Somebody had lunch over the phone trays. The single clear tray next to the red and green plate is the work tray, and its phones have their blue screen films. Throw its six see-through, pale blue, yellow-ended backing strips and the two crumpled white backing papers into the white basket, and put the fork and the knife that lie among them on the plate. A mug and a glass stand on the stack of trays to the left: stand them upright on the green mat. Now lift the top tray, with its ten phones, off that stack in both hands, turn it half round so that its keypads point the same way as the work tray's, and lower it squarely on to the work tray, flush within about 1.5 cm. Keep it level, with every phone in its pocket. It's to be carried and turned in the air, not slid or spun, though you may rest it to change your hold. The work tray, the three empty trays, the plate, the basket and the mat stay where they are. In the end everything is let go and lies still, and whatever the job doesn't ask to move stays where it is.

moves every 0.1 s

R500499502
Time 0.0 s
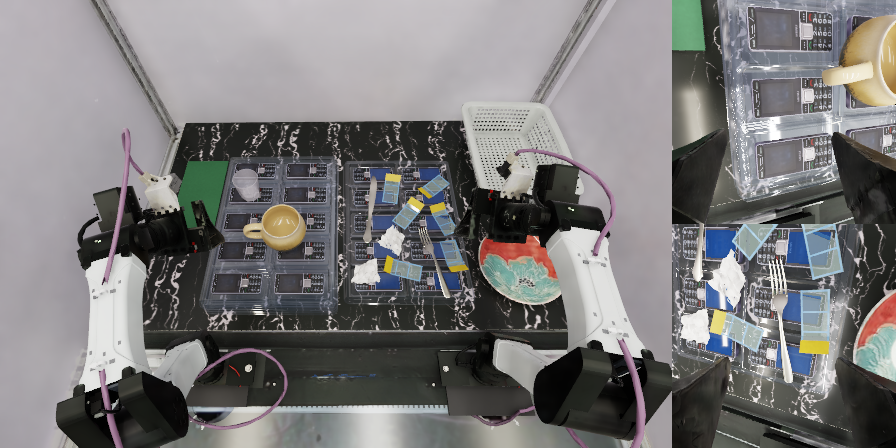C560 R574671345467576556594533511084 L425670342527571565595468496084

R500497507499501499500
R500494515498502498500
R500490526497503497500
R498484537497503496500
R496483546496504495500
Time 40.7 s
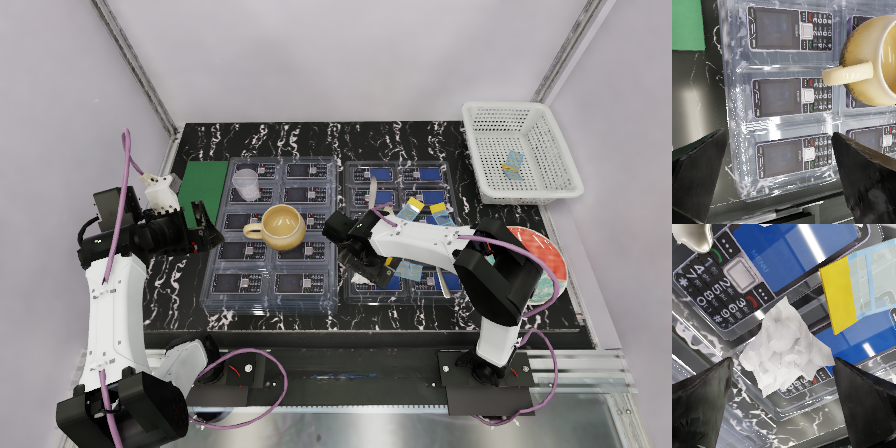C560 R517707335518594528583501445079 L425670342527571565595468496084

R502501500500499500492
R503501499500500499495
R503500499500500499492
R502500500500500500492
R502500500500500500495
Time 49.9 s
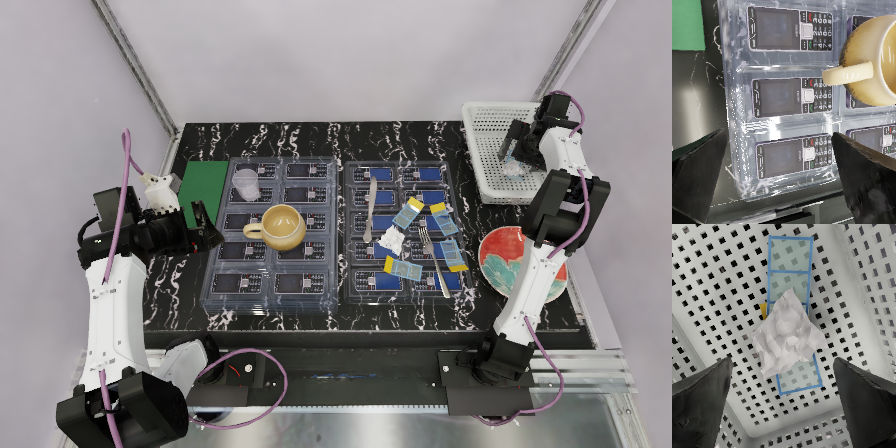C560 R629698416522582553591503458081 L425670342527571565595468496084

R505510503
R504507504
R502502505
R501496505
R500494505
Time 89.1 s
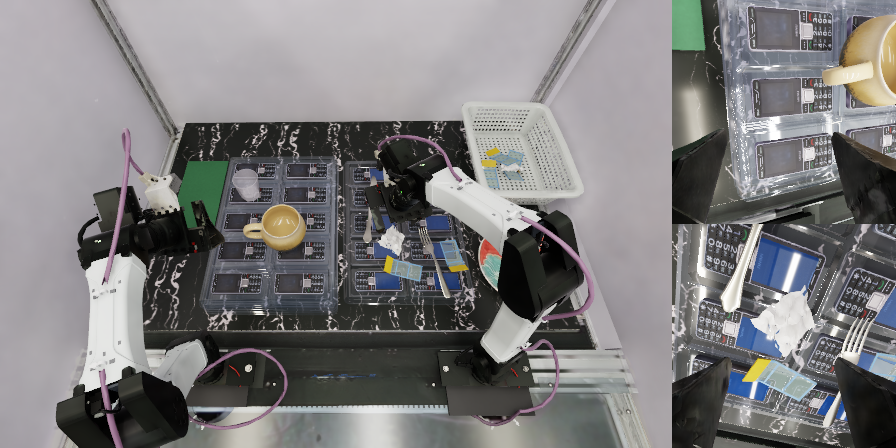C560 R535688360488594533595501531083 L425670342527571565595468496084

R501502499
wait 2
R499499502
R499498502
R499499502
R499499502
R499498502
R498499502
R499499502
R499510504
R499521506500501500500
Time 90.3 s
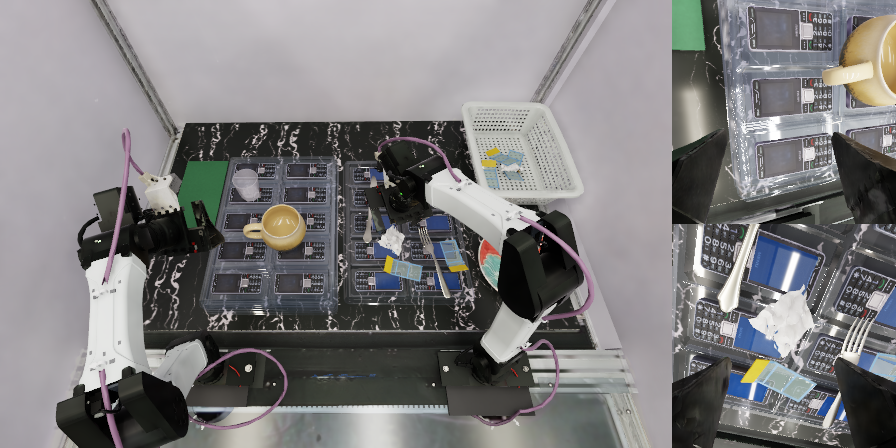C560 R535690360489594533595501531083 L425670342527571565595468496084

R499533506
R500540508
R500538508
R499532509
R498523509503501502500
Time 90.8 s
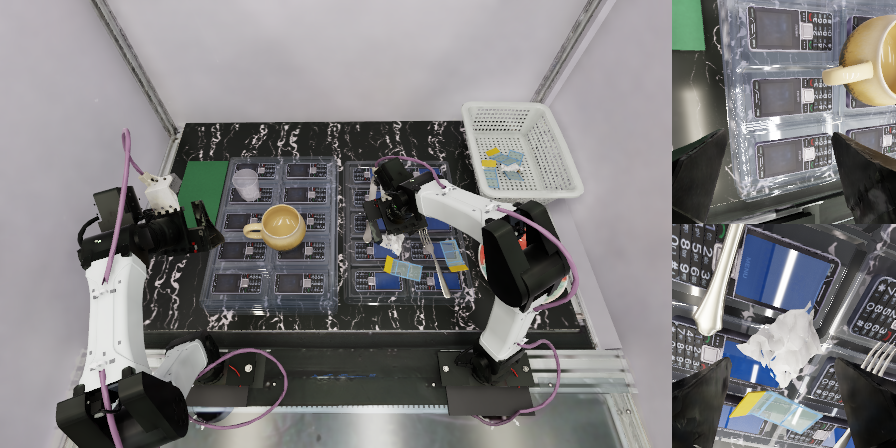C560 R535704360490595530595500531083 L425670342527571565595468496084

R498518508503501502500
R499511507
R499506506
R500503505
R501502503
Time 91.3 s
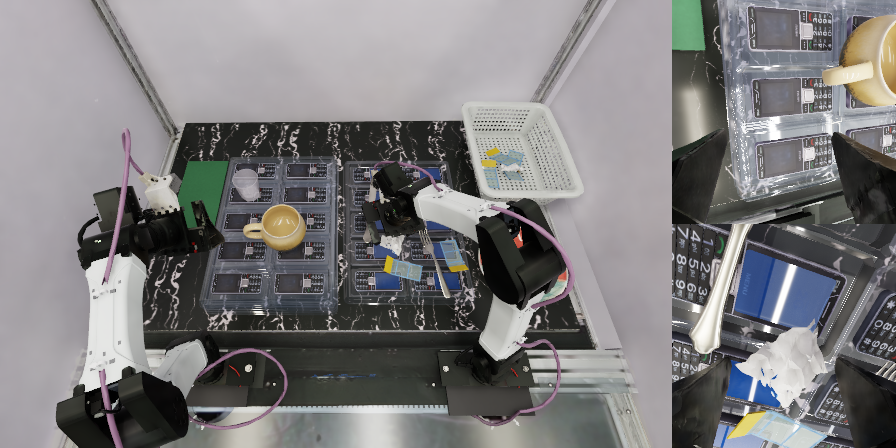C560 R534707362489594533595501531083 L425670342527571565595468496084

R502502502
R502502500
R502502500499501500495
R502501500499501500495
R502501500499501500495
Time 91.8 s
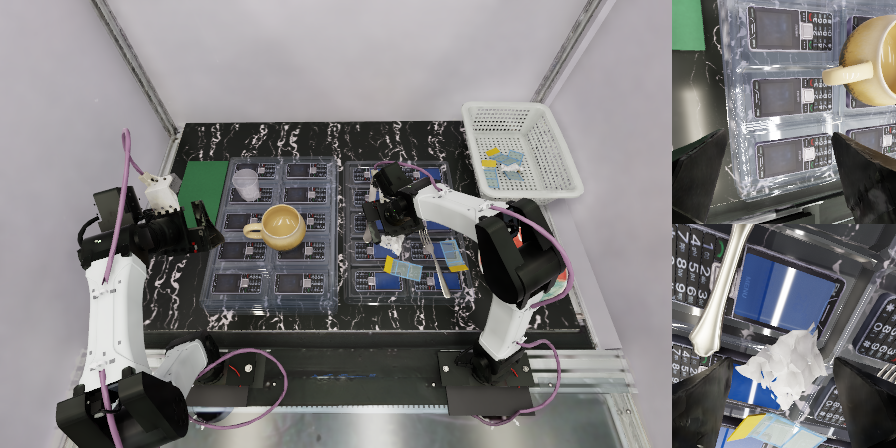C560 R534707362489594533595501531079 L425670342527571565595468496084

R501501499499500500492
R501501499499500500495
R500501499499500500492
R499501498499500500492
R499501498499500500495
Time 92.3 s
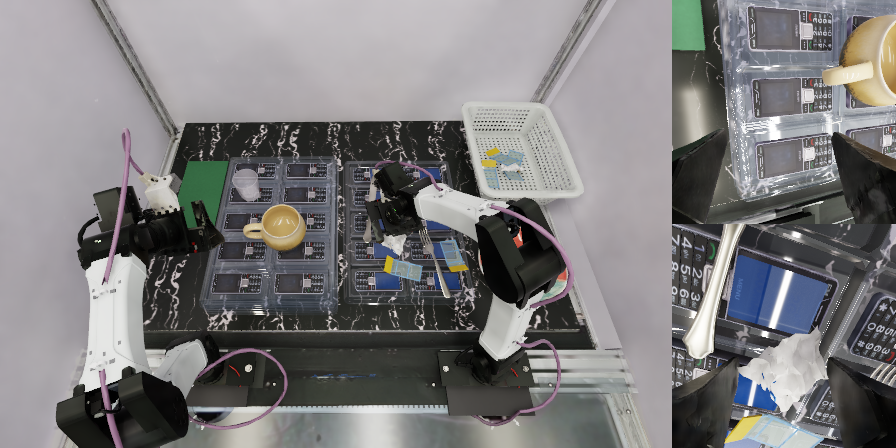C560 R535707363490594533595499530068 L425670342527571565595468496084

R499501498499500500492
R498500498499499501492
R498500498499499501495
R497501497499499501492
R497501498499499501492
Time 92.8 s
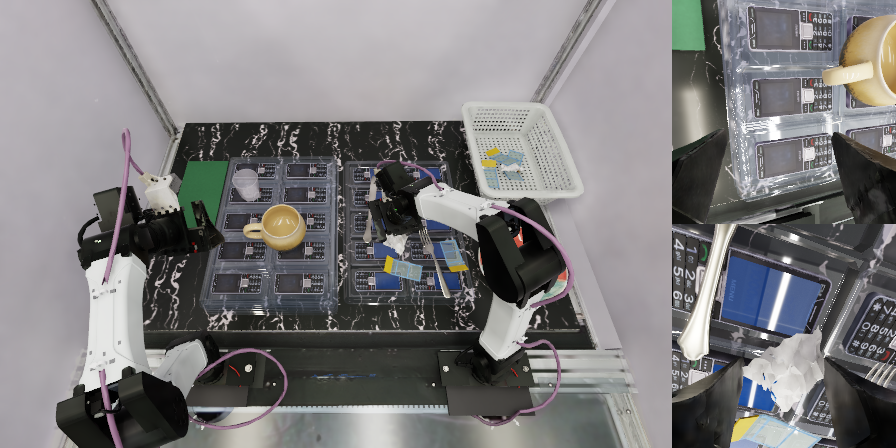C560 R536707363491594534596499529061 L425670342527571565595468496084

R497500498499499501495
R497500498499499501495
R496490499502499502506
R495479501505499504500
R496459501505499504500
R496440500506499504500
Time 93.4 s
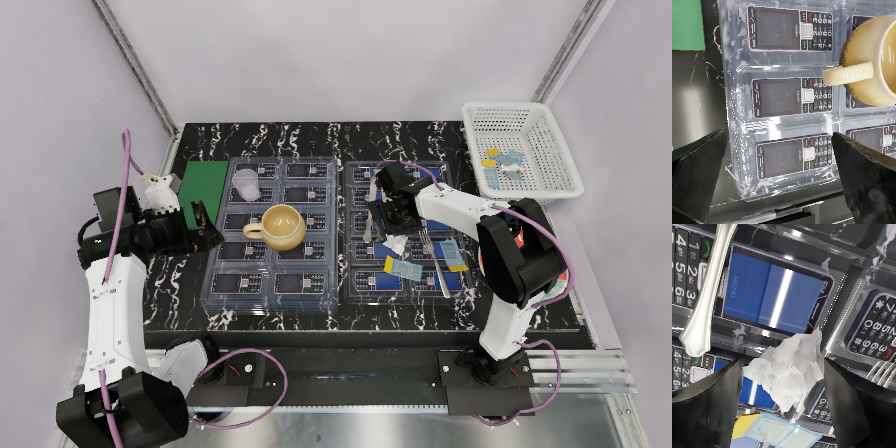C560 R536706362490594532595500530061 L425670342527571565595468496084

R497427501506499504500
R499421505509500503500
R502441503507501501500
R505463499505501499500
R507480498503501498500
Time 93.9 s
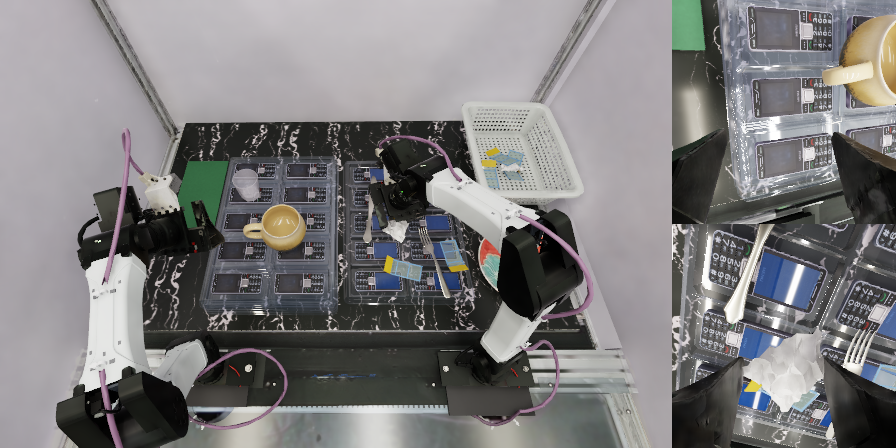C560 R534689362485593534595504531061 L425670342527571565595468496084

R505483500504501498500
R504483503505501499500
R503482505506501500500
R502482506507501500500
R501483506507501500500
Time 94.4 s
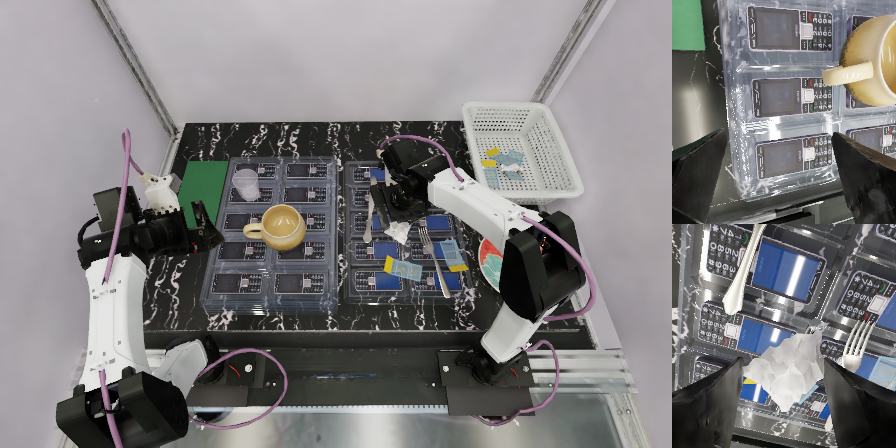C560 R535688361486593534595503531061 L425670342527571565595468496084

R501487506505501500500
R501495505503501499500
R501502502
R502505500
R501505500
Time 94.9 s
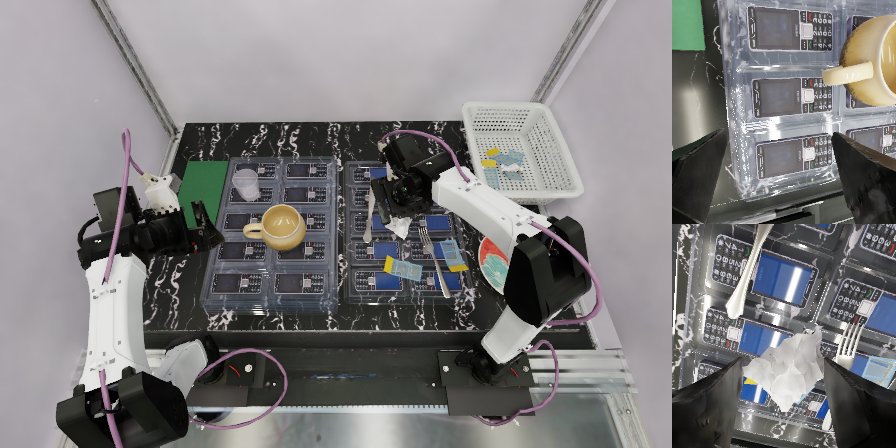C560 R535684363486591539595502530061 L425670342527571565595468496084

R500505499
R500505499
R500505499
R500505499
R500505499
R500505499
R500505499
R511501507501500499500
R521498514502500498500
R532494522505501497500
R540491528506501496500
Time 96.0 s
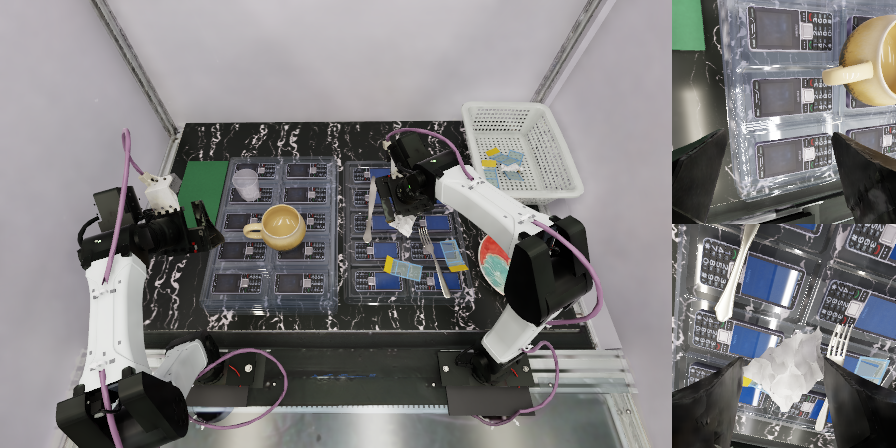C560 R539684365488591540596500529061 L425670342527571565595468496084

R543488532508500496500
R541485533509499496500
R540481535510498496500
R539479537511498496500
R539478538512498495500
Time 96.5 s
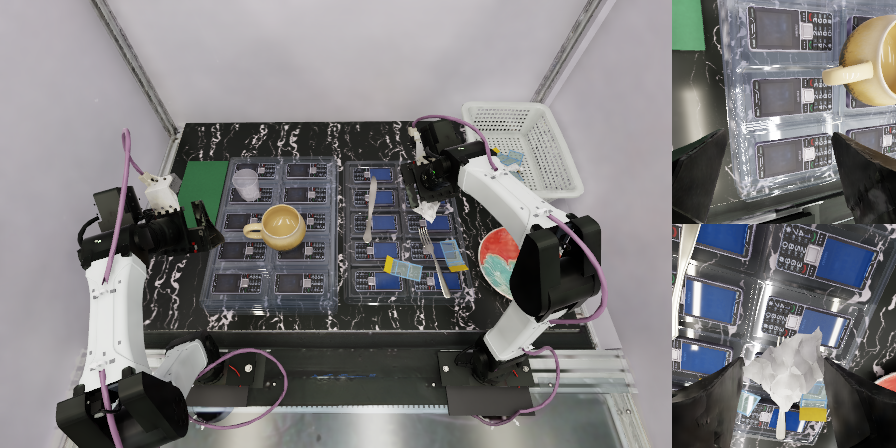C560 R554681374493589546597495525061 L425670342527571565595468496084

R539480537511498495500
R540481537511498495500
R541480538511498495500
R542480538511498495500
R541480538511497495500
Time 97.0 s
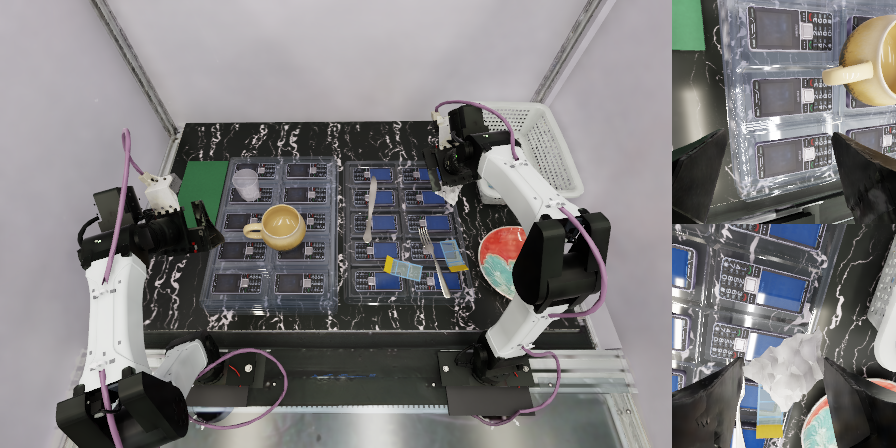C560 R569678385499585553597487523061 L425670342527571565595468496084

R540481537511497495500
R540483537511497496500
R540484537511497496500
R541484538511496496500
R540484538511496496500
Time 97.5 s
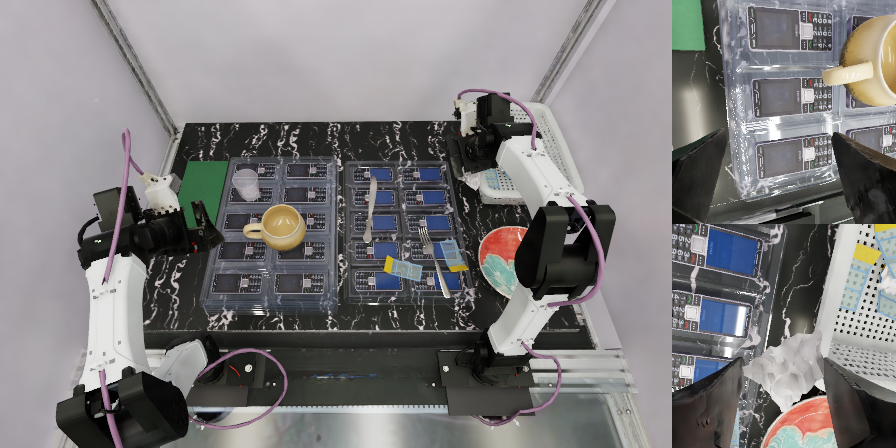C560 R584676395505581559596480520061 L425670342527571565595468496084

R540484539512495496500
R540485538512495495500
R540485538512495495500
R540485539512495495500
R540484539513495495500
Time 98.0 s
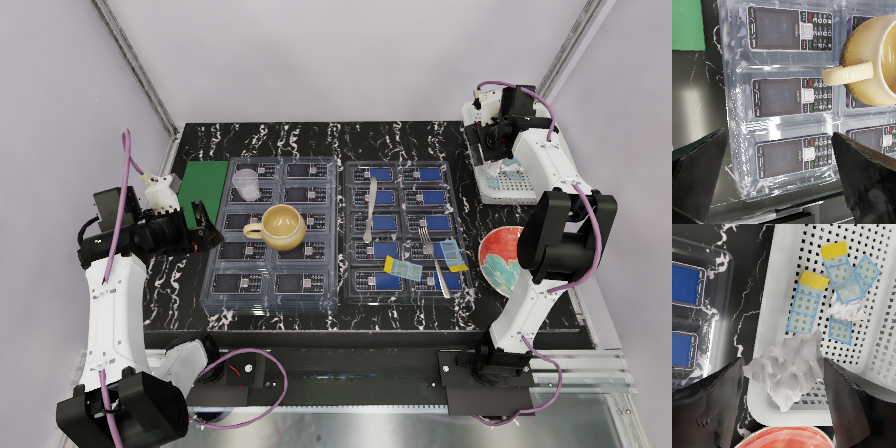C560 R599676406509576564594473519061 L425670342527571565595468496084

R541484539513495495500
R542484538513496495500
R542483538513496495500
R542482538513496495500
R542485537513495495500
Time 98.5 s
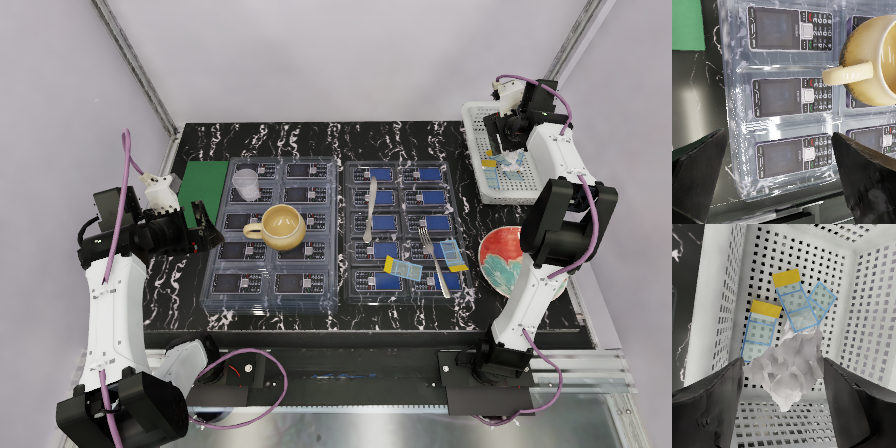C560 R614676417512570571593467516061 L425670342527571565595468496084

R542487537513495494500
R540496535512495494500
R538502533512496494500
R531512529507496497500
R525515524503496499500
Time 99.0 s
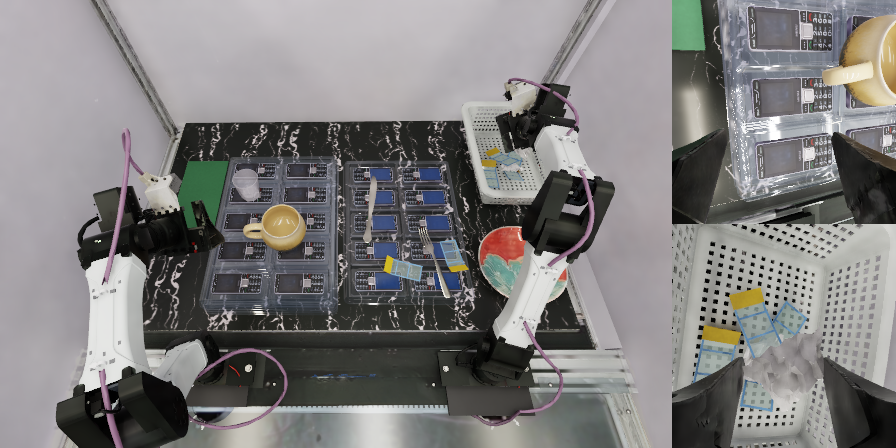C560 R626683426515566574591463515061 L425670342527571565595468496084

R518507520502496499500
R512507512501496500500
R508507506499496501500
R507507504499496501500
R508508504499497501500
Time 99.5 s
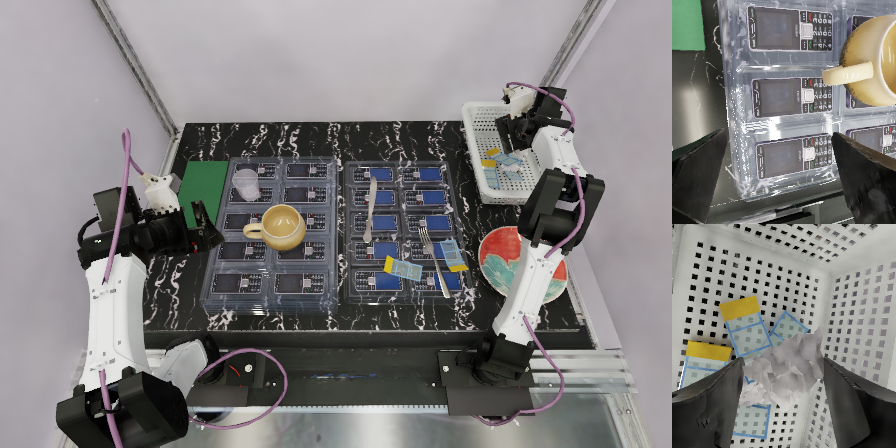C560 R629690430513568572591464517061 L425670342527571565595468496084

R507507502499497501500
R508503502
R508500503501497501500
R508498503502497500500
R508500503501497501500
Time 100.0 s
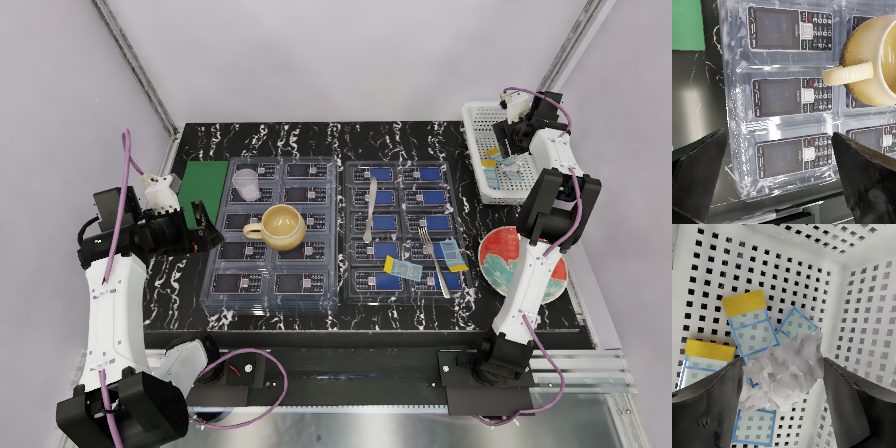C560 R629695429512570570592465519061 L425670342527571565595468496084

R507501503
R507501503
R507498503502498500520
R508494503502498500520
R508493503502498500516
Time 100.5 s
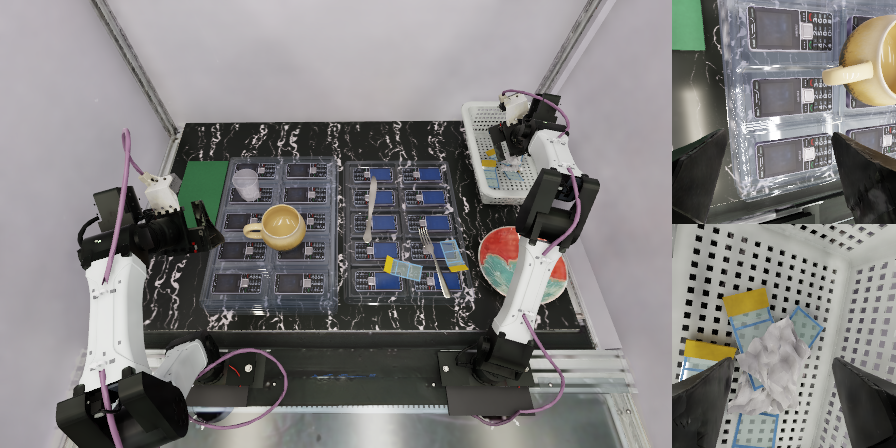C560 R629697429512571569592466519080 L425670342527571565595468496084

R508493503502498500500
R508493502502498500500
R507494502502498500500
R504495501
R501497501
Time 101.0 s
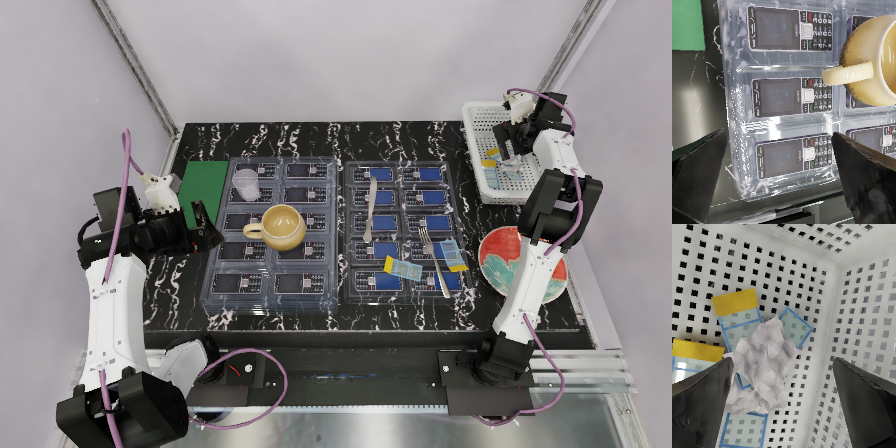C560 R631695430511570570592465520080 L425670342527571565595468496084

R498499501
R497500501
R497500501
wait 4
R500486500503500499500
R501473500505500499500
R501453500509500497500
R500432501512500496500
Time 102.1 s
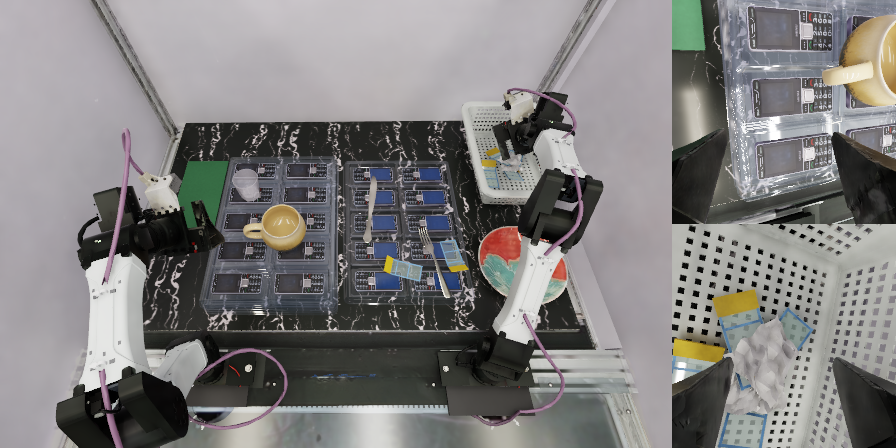C560 R631694430511570571592465520080 L425670342527571565595468496084

R495418497515500495495
R496425496514500496495
R493427491514500496492
R483447484508496497492
R473465476502493500492
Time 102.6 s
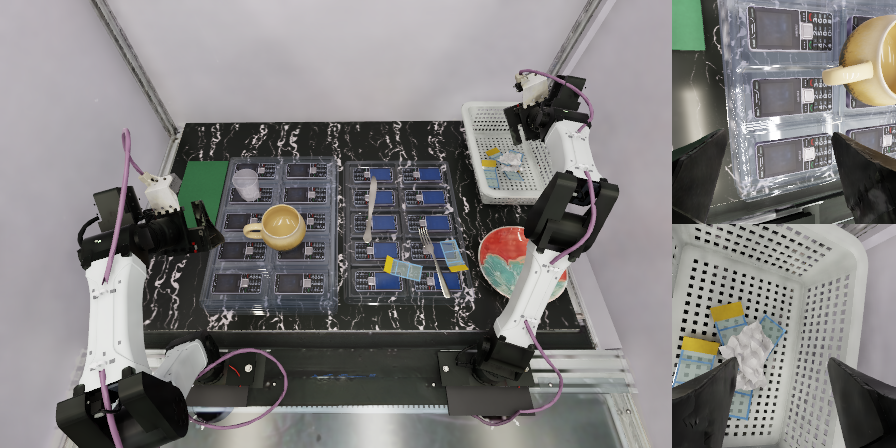C560 R630676427513562578590460517070 L425670342527571565595468496084

R464475471498490501495
R458479469497488501500
R455483467496487501500
R455485465496487501500
R456486465496488501500
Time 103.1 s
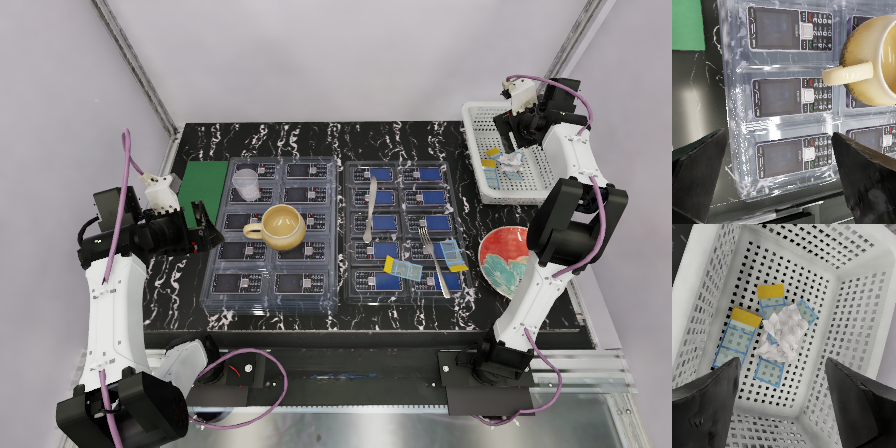C560 R617673417502567574588464530067 L425670342527571565595468496084

R457487464495488501500
R457488464495488501500
R457489463495488502500
R457492461495488502500
R458492461494488502500
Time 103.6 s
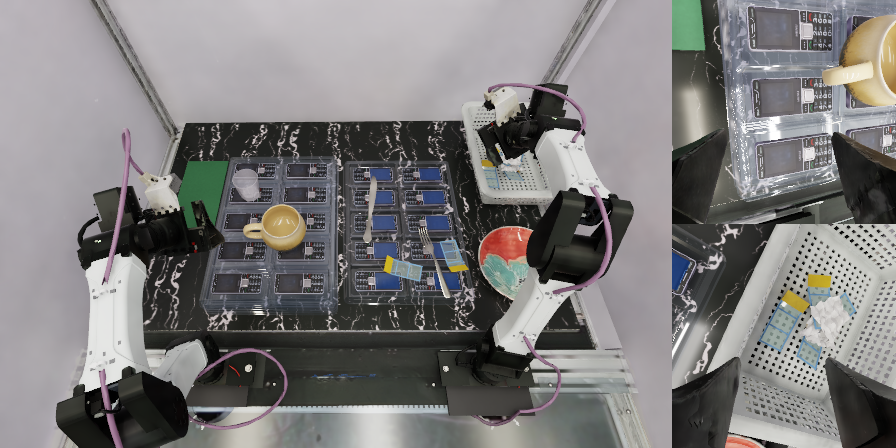C560 R603672406491572569584469544067 L425670342527571565595468496084

R458493461494488502500
R458494461494488502500
R458498459493488502500
R458500459493488503500
R458500459493488503500
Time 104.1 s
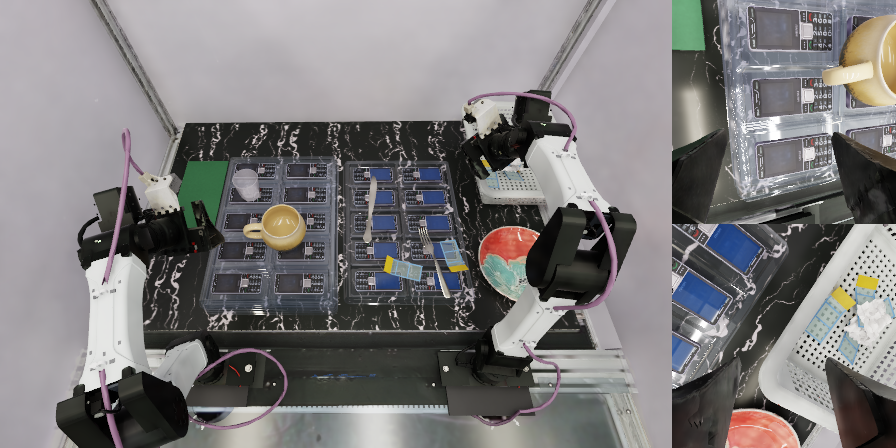C560 R589672395481577561578474557067 L425670342527571565595468496084

R459502459493488503500
R459503458493488501500
R460504458493488500500
R461505458493488499500
R462506458493488498500
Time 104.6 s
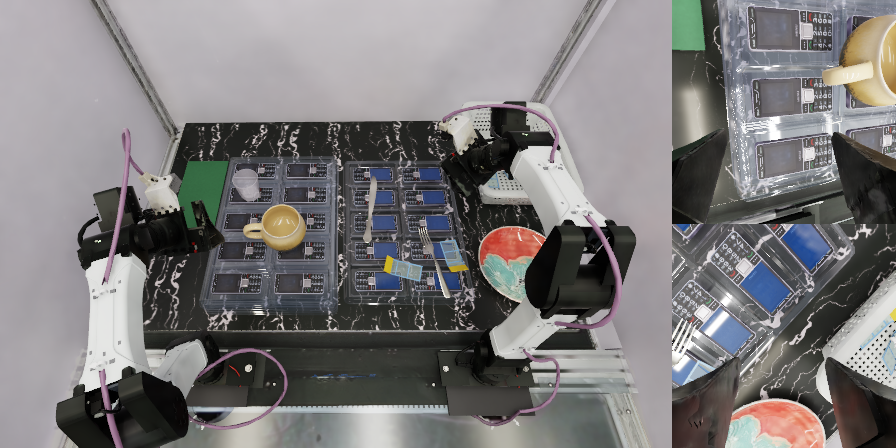C560 R575674383472582551569480569067 L425670342527571565595468496084

R464508458493488498500
R465509458493489497500
R467510458493489497500
R469511459493490496500
R471512459492490496500
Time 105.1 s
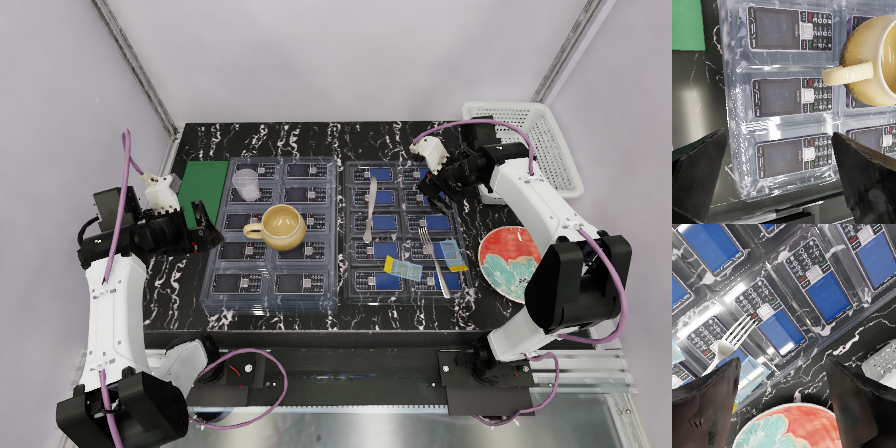C560 R560677371466585539557485581067 L425670342527571565595468496084

R472512459492491496500
R473513459492491496500
R473513458492492495500
R474513458493492495500
R474513459493493495500
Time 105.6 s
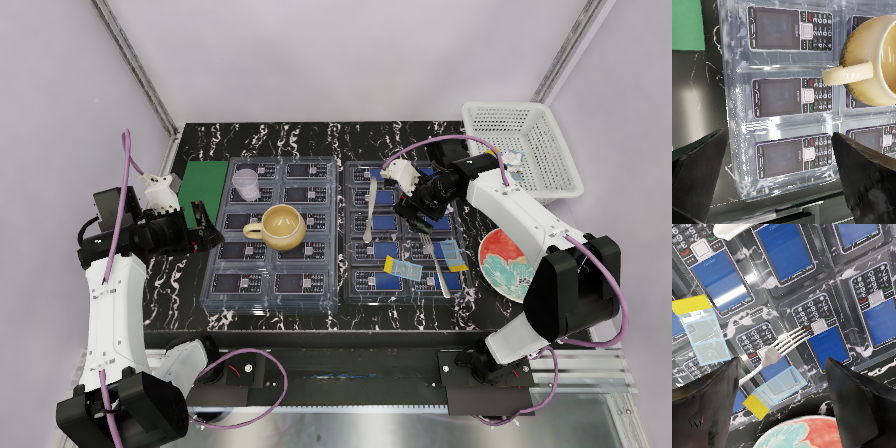C560 R546682360464589527542490590067 L425670342527571565595468496084

R475513459492493496500
R477512461492494496500
R486509469494497496500
R490510471494498496500
R493510474494498496500
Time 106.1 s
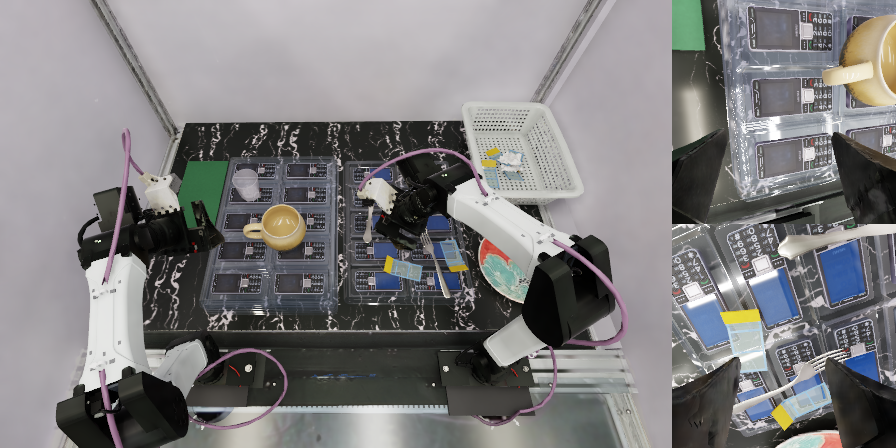C560 R536684351463591518532495594067 L425670342527571565595468496084

R493510474494498496500
R494510475495498496500
R498510479495500496500
R501511481495500495500
R502510483495501496500
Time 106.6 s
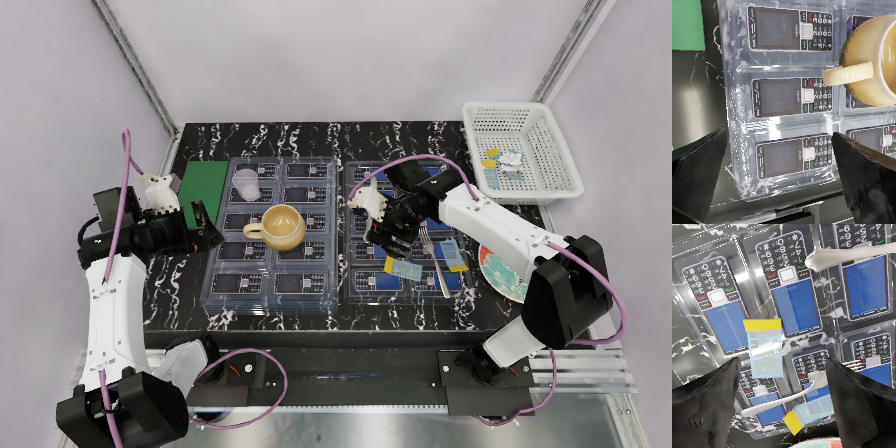C560 R531685346463592514528497596067 L425670342527571565595468496084

R501511483495500495500
R501511483495500495500
R501512482495500495500
R501512483495500495500
R504511486496501495500
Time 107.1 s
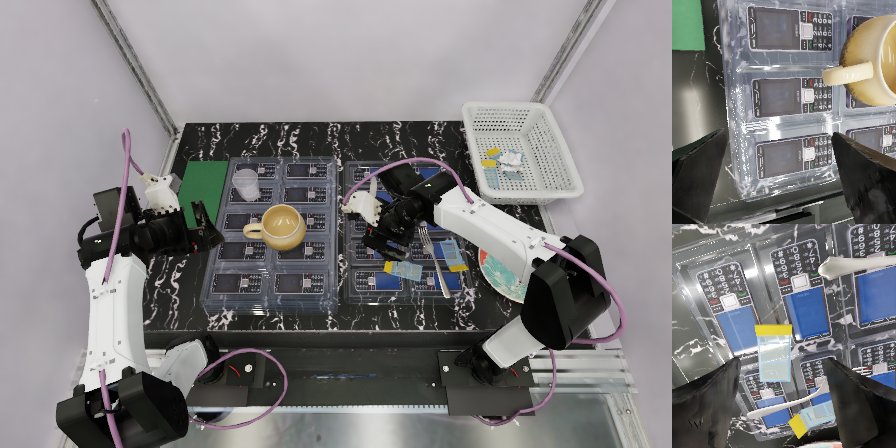C560 R529685344463592512525498597067 L425670342527571565595468496084

R506511488496502495500
R508511489496502495500
R508511489496502495500
R508511490496502496500
R508511489496502496500
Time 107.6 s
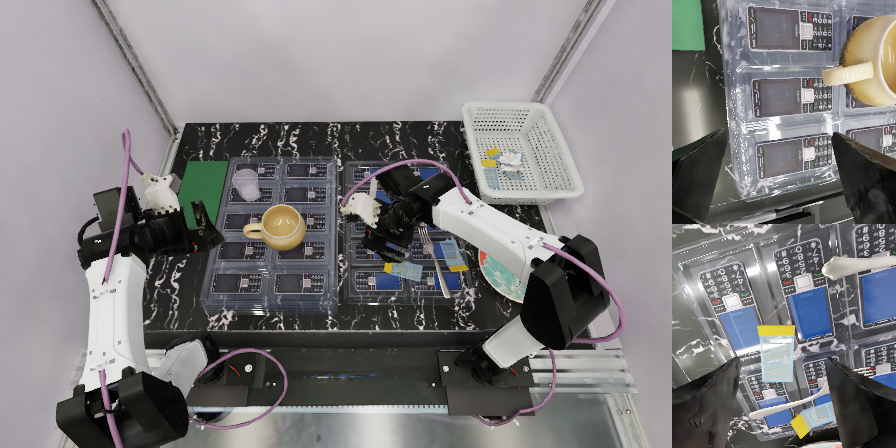C560 R529686343464592511526499597067 L425670342527571565595468496084

R507509491496501496500
R505505494498501497500
R502501497
hold
hold
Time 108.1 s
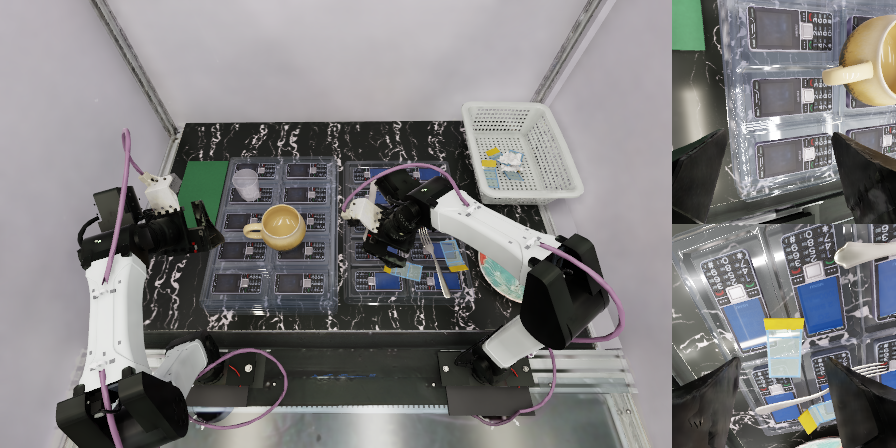C560 R530688341467594509527500596067 L425670342527571565595468496084

hold
hold
R499510501
R498521502
R496532503
R493537507501500501500
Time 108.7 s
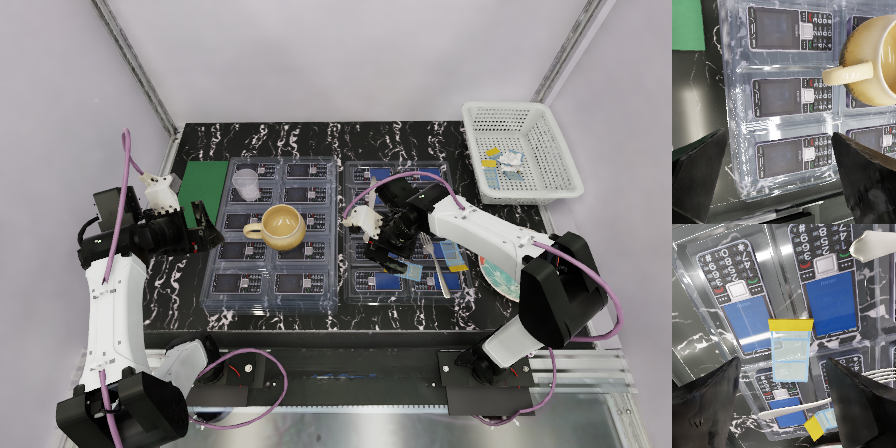C560 R532695339469595506527502596067 L425670342527571565595468496084

R491535510502500502500
R490530511503500503500
R491522512504500504500
R491517511505500504500
R492510511504499504500
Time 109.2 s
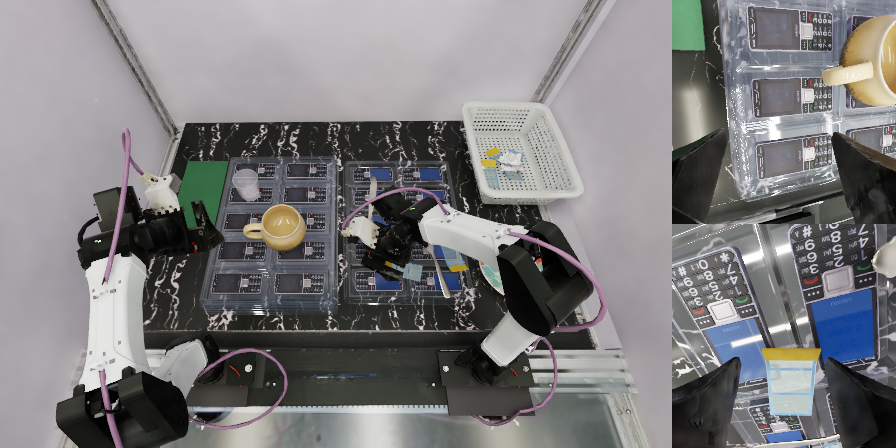C560 R531706339469595506527503596067 L425670342527571565595468496084

R492505509504499503500
R493501508503499503500
R494500507503500502500
R495500506502500502495
R496500505502499502495
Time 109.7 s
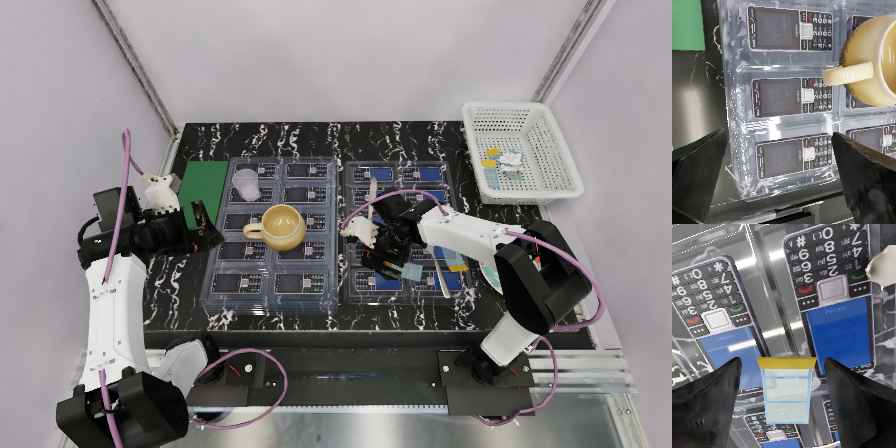C560 R530706341468594508527501596065 L425670342527571565595468496084

R496500504501499501492
R497501503501500501492
R498501502500500501492
R498499502500500501492
R499499501500500501492
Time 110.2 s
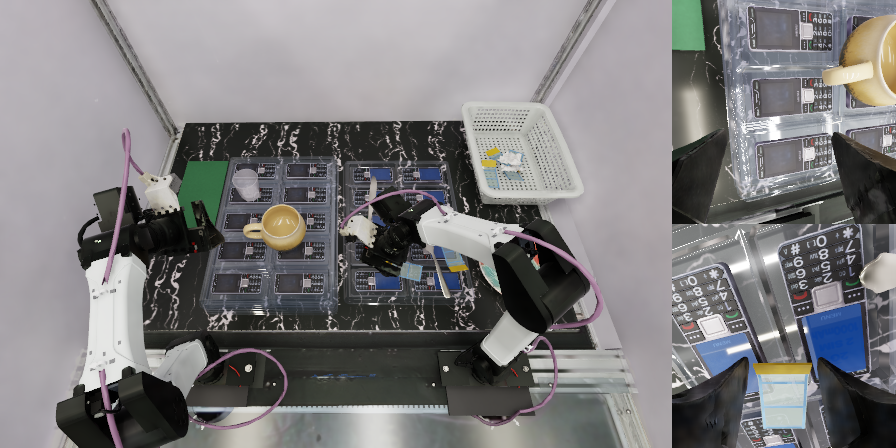C560 R530707341467594509527501596052 L425670342527571565595468496084

R499499500500500500492
R499499500500500500492
R500499500500500500492
R500499500500500500492
R500499500500500500492
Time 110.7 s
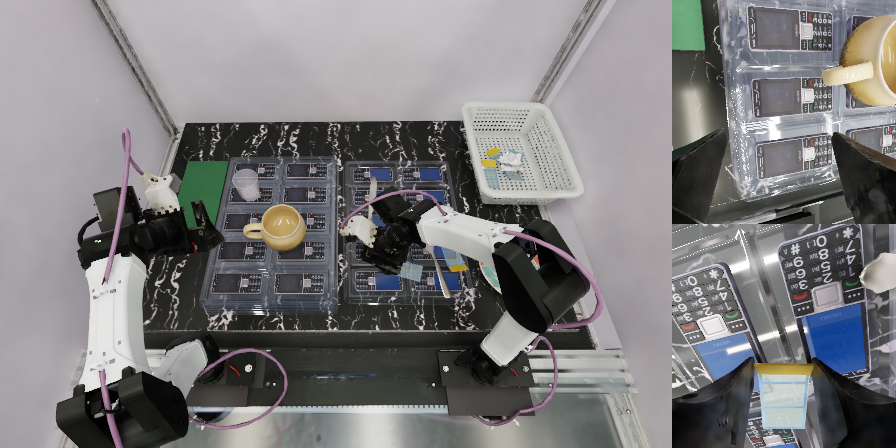C560 R530707341467594509527501596043 L425670342527571565595468496084

R500499500500500500495
R500499500500500500495
R498488502503500503506
R497478503506500505500
R497458503507500505500
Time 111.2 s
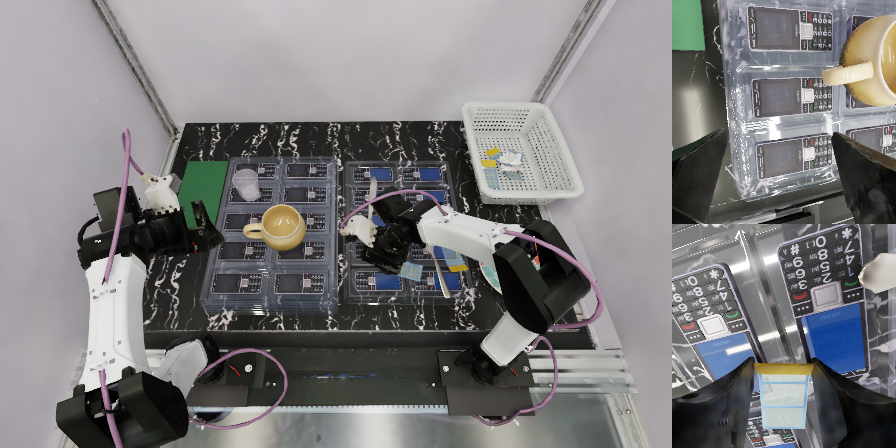C560 R529706342467594510527500596043 L425670342527571565595468496084

R498440502507500506500
R499433500505500504500
R501435498503500503500
R505458493
R508479489
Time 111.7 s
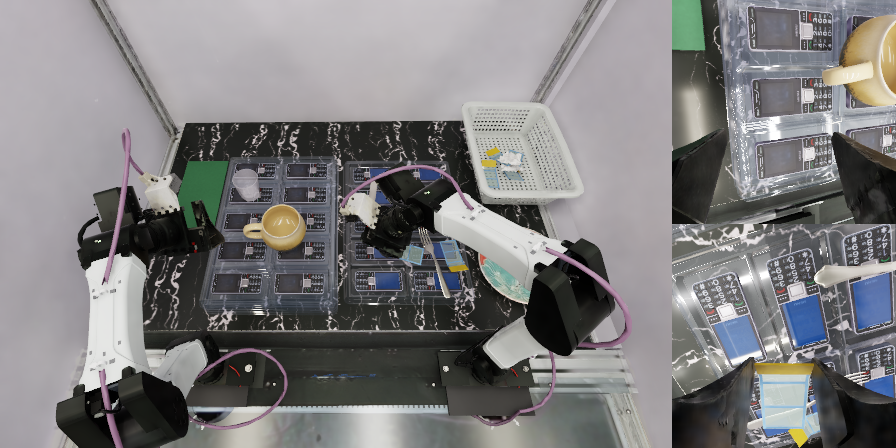C560 R528686344462591516527494596043 L425670342527571565595468496084

R508492489497500498500
R505494493
R503493496
R502492498
R501492499
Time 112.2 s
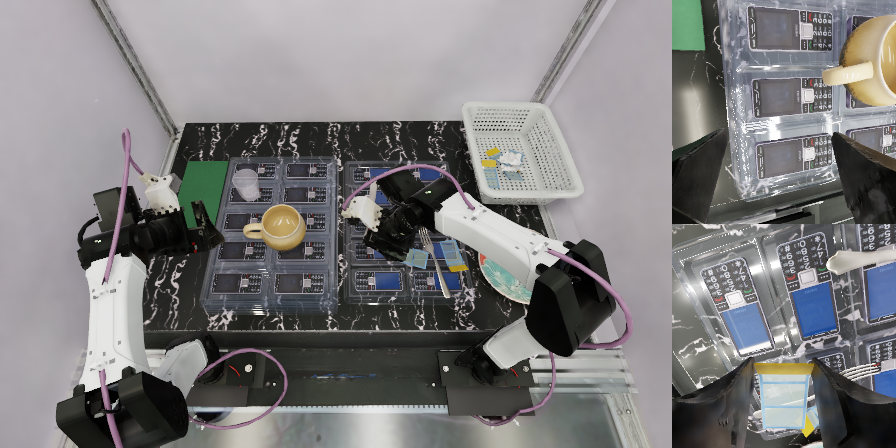C560 R529686341464592513527497596043 L425670342527571565595468496084

R500492500
R499494501
R499496502
hold
hold
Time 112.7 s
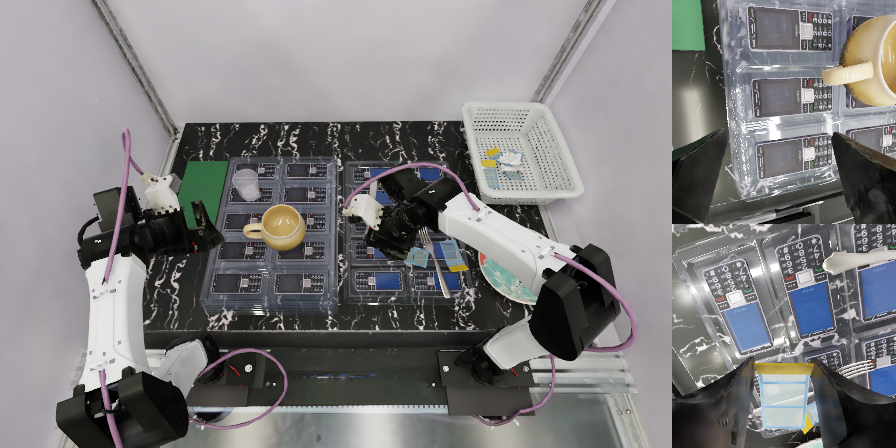C560 R529684342463592515527495596043 L425670342527571565595468496084

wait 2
R509498508501502500500
R519495516503504501500
R528491524505507501500
R535488530506508501500
R535485531507507501500
R534485531508506500500
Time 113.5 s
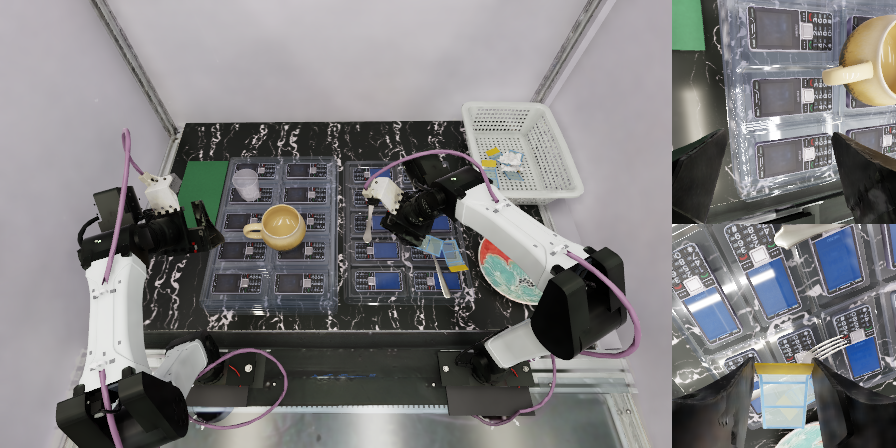C560 R540681351464590523539492592043 L425670342527571565595468496084

R533486530507505500500
R534487529507505500500
R534487530507506500500
R534488530507506500500
R534490530506506500500
